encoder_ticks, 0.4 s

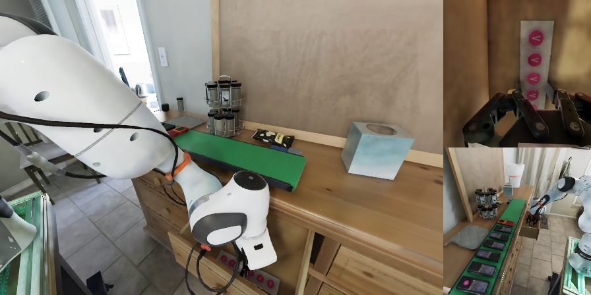R joints -57 60 15 -93 -28 150 47, 486 -436 -239, 0 0 -100, 95 32 0, 44. Camera 250 -611 335, 59 66 -47, 73 -68 -4
1402,2734,2214,992,1733,3759,2583,44

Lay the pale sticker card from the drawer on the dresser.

1399,2724,2214,979,1734,3761,2588,4
